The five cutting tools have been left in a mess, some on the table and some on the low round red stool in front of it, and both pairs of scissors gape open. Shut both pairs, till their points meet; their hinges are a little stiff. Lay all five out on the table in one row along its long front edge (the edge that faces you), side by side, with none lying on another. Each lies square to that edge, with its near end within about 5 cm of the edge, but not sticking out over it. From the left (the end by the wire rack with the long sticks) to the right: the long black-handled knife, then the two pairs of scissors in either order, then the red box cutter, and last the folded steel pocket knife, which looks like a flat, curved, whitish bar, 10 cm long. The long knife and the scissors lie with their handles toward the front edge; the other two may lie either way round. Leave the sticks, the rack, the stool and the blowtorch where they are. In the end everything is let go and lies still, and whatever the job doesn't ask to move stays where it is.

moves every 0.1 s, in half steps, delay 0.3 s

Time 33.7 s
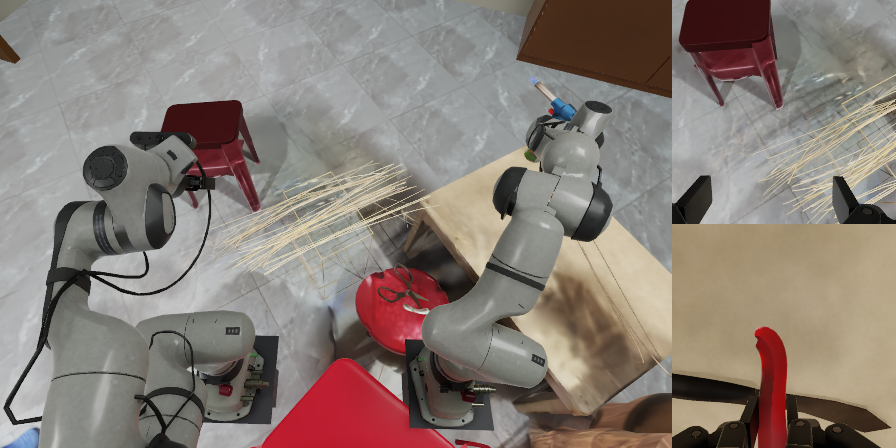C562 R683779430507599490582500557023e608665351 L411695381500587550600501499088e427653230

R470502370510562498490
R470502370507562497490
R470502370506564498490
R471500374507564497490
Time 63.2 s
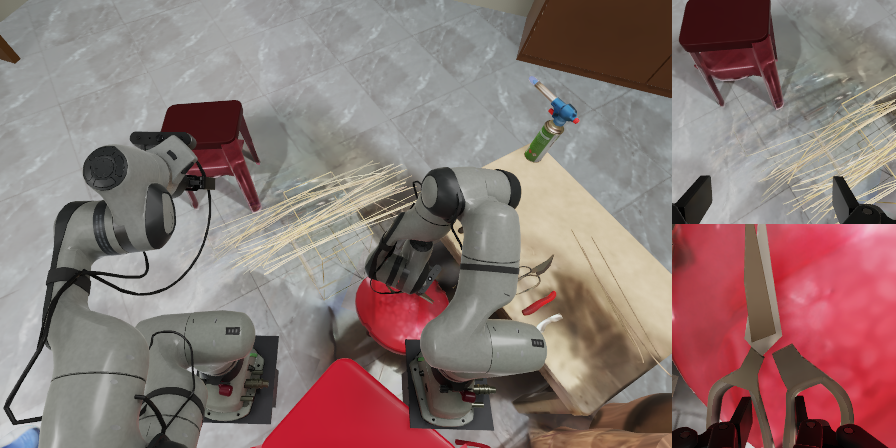C562 R561841371500600500437500422035e573673362 L411695381500587550600501499088e427653230

R539378489499498509490
R534372489499498509490
R537374486499500509490
R541376489499498509490
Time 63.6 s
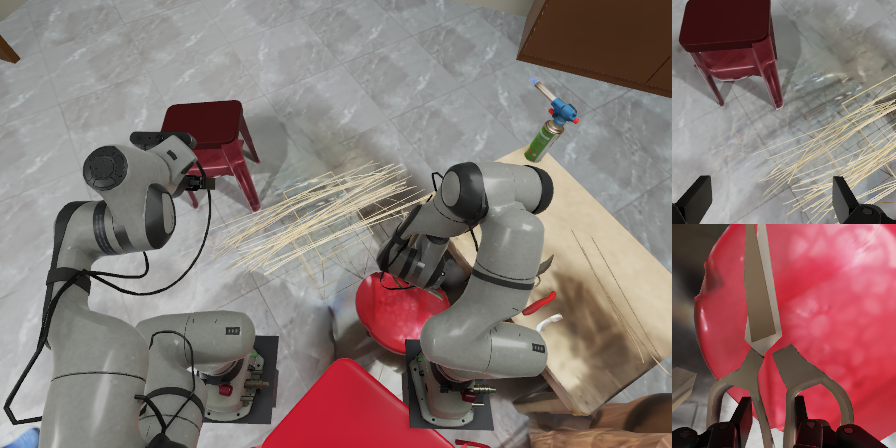C562 R567824370496600500437498423035e579656351 L411695381500587550600501499088e427653230

R541376491501496508490
R553384499500488506490
R564390510502480506490
R589420532505464502490
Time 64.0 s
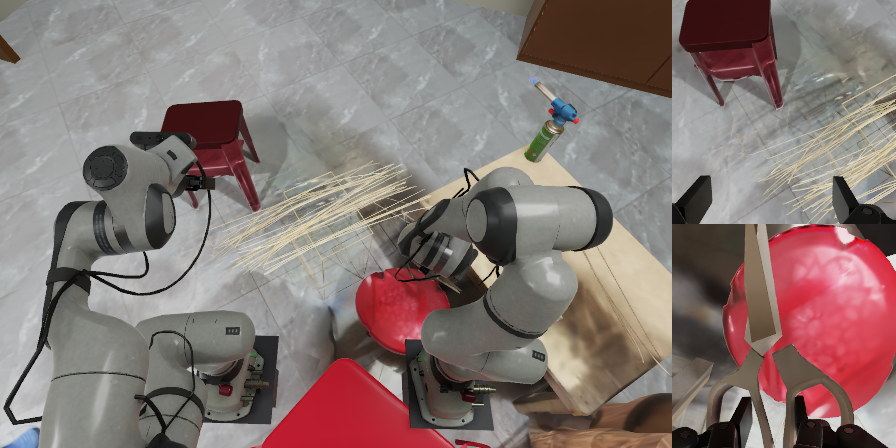C562 R575798368490600500438494422035e579633321 L411695381500587550600501499088e427653230

R603446551509450501490
R611488567509440496490
R609512572509434495490
R613526566507430491490
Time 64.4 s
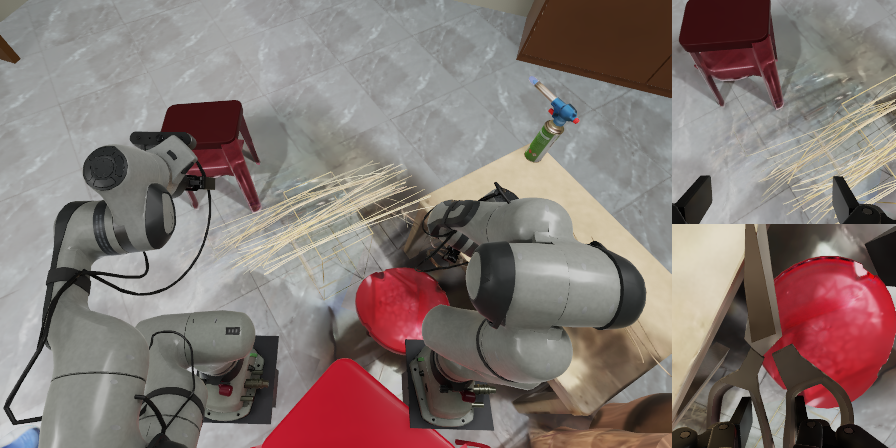C562 R589777372488599502456497410035e574626296 L411695381500587550600501499088e427653230

R620524557508428488490
R623518513501434485490
R618518478494440483490
R572538470493464488490
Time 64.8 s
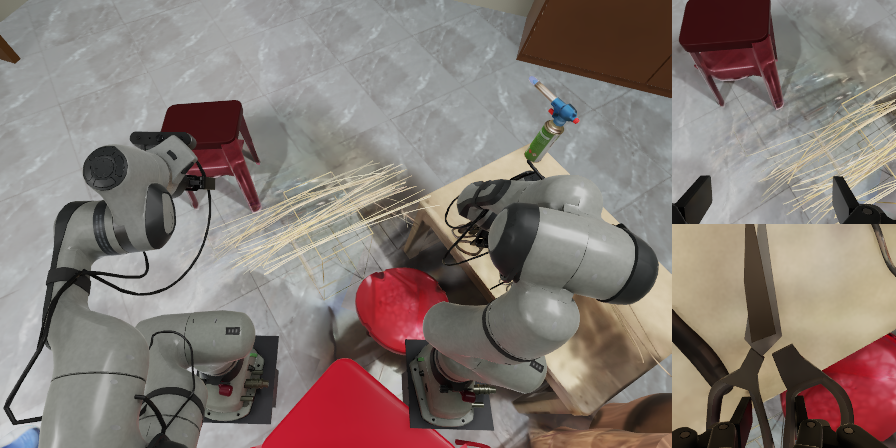C562 R612778385491600504505504400035e585628308 L411695381500587550600501499088e427653230

R532558490498488494490
R501562504
R503546503
R507522502
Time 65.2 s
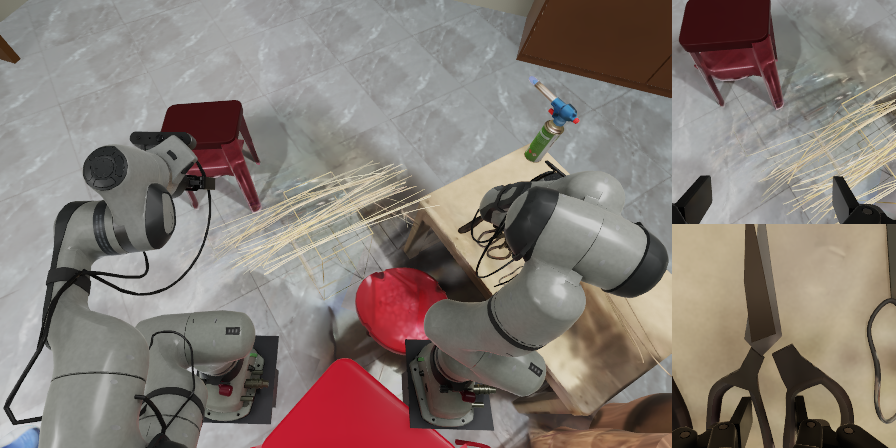C562 R631784382499600500538500407035e593632315 L411695381500587550600501499088e427653230

R504518500
R503516501
R505512502
R505506502
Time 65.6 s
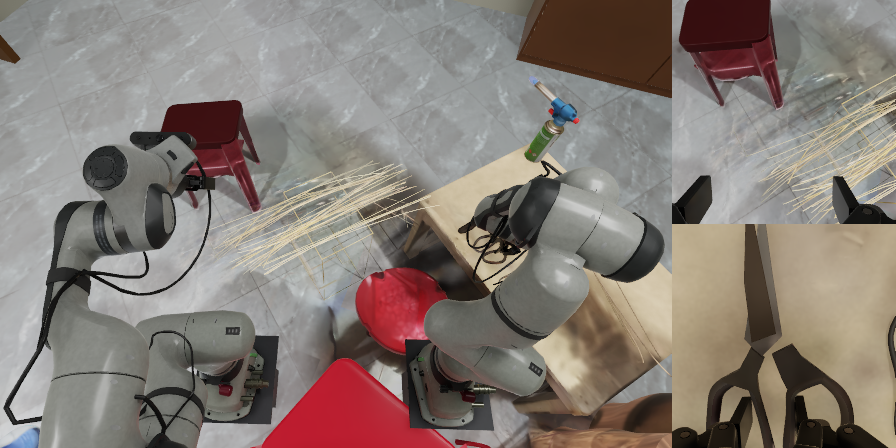C562 R631792383500600500539500408035e597635321 L411695381500587550600501499088e427653230

R504504500
R503504501
hold
hold
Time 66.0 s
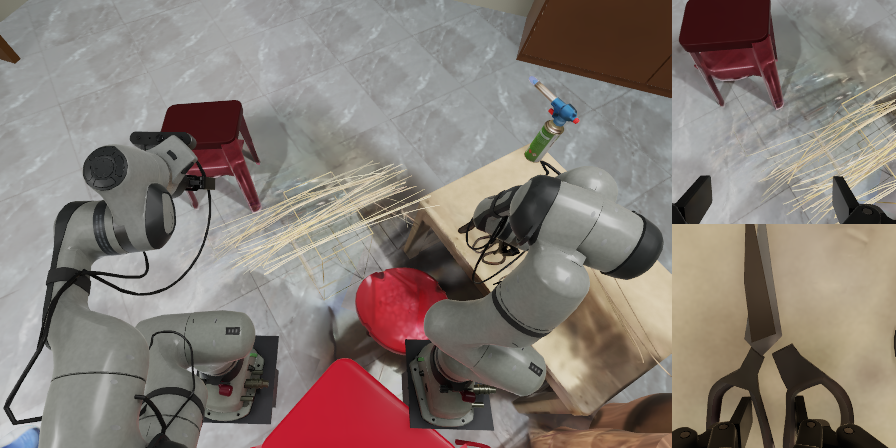C562 R631794383500600500539500408035e598636323 L411695381500587550600501499088e427653230

hold
hold
hold
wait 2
R500498500500500500514
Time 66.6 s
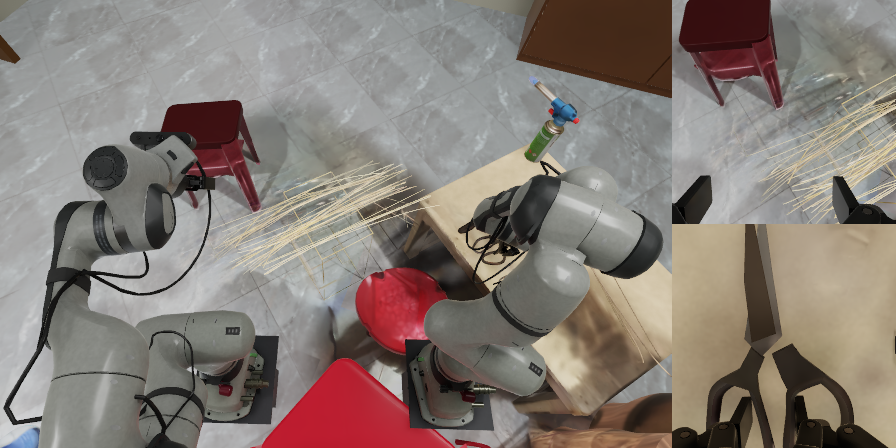C562 R632794383500600500539500408035e598636323 L411695381500587550600501499088e427653230

R500498500500500500509
R500486500500500500509
R499474498
R499444496
R496426495
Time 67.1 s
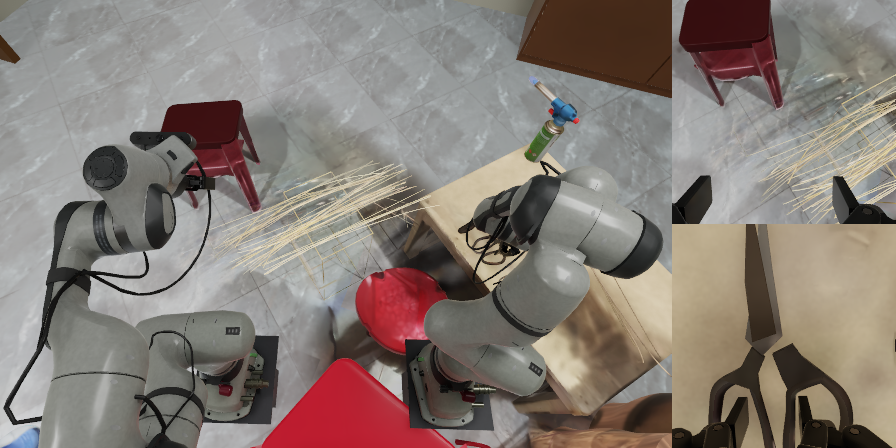C562 R632794383500600500539500408042e598636322 L411695381500587550600501499088e427653230

R505398485
R512386474
R524378461
R526382456
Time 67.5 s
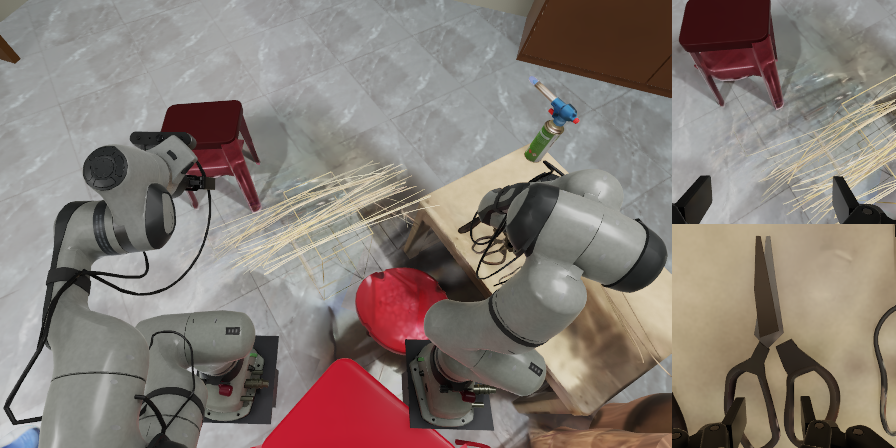C562 R632782383501600500539500408043e592631314 L411695381500587550600501499088e427653230

R521402460
R519416465
R513446478
R509464486
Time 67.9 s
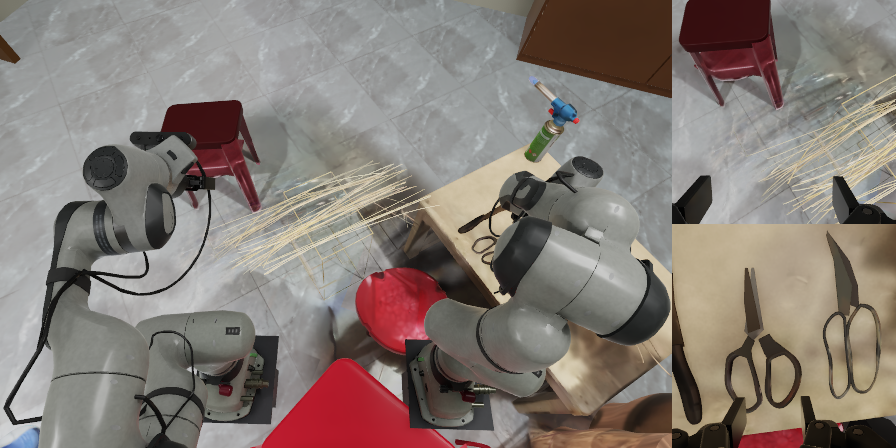C562 R637758376501600500538500408043e582626296 L411695381500587550600501499088e427653230

R502488493
R499496496
hold
hold
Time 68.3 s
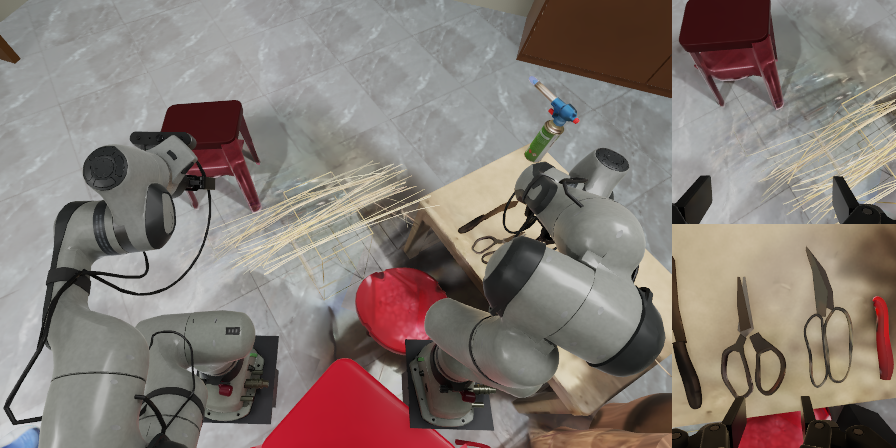C562 R640747373500600500538500408043e577625288 L411695381500587550600501499088e427653230

hold
hold
hold
hold
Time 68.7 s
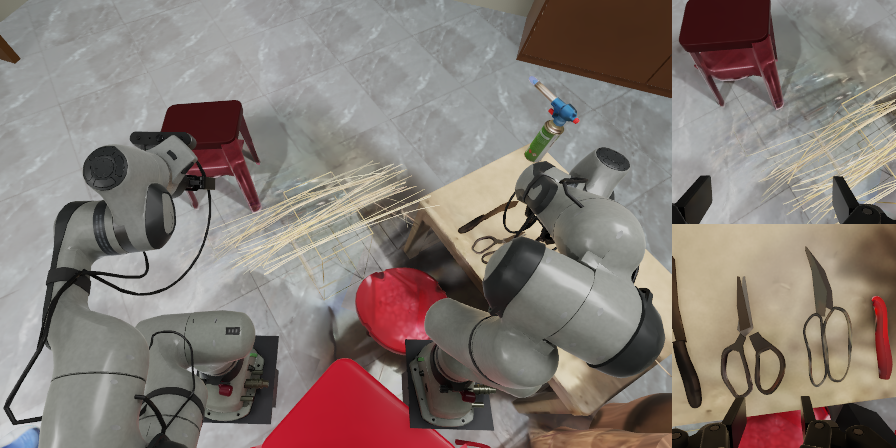C562 R640747372500600500539500408043e577625288 L411695381500587550600501499088e427653230

hold
hold
hold
hold
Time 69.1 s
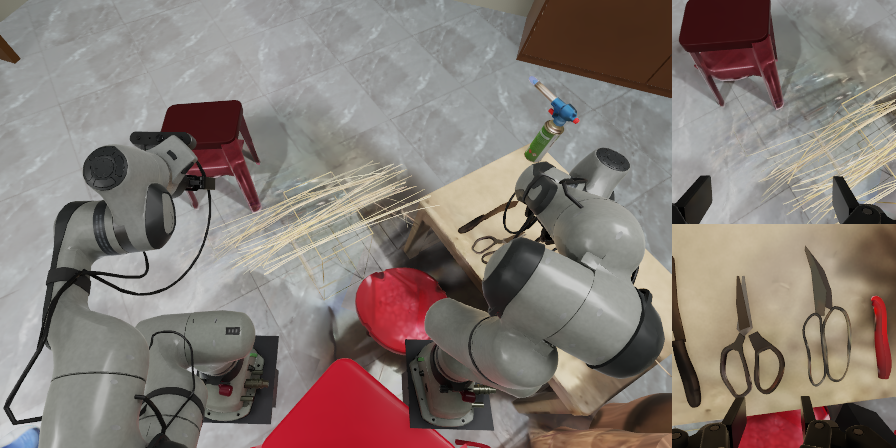C562 R640747372500600500539500408043e577625288 L411695381500587550600501499088e427653230

hold
hold
hold
hold
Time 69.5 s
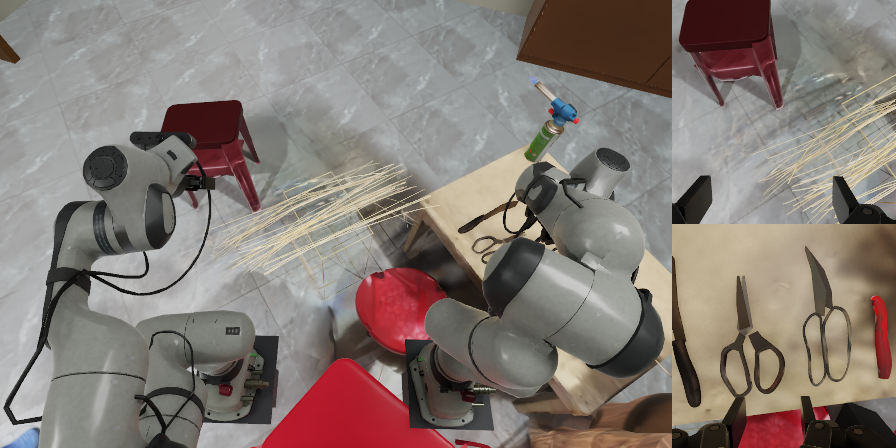C562 R640747372500600500539500408043e577625288 L411695381500587550600501499088e427653230

done
